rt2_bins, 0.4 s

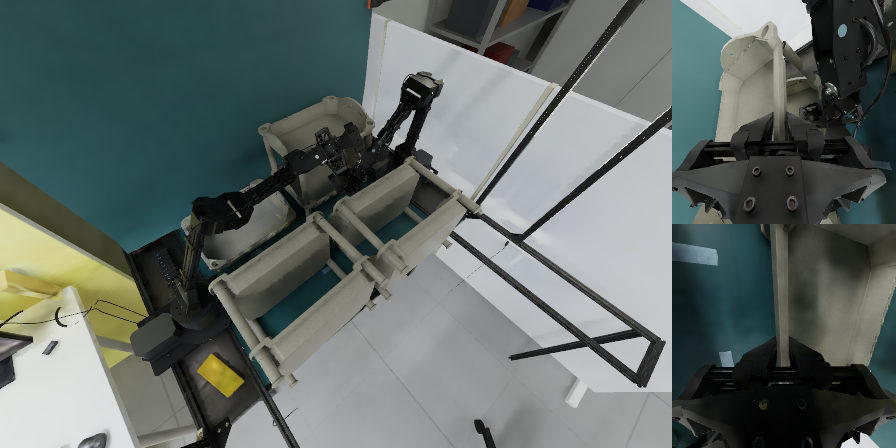R 104 -196 49, 42 23 -87, 90 -1 43, 10. L 110 -196 269, 45 -71 -54, -77 1 -64, 19. Camera -451 275 867, 43 -36 -83, -63 -77 0

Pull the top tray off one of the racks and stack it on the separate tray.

0 127 127 127 128 126 128 255 125 129 142 127 126 127 255
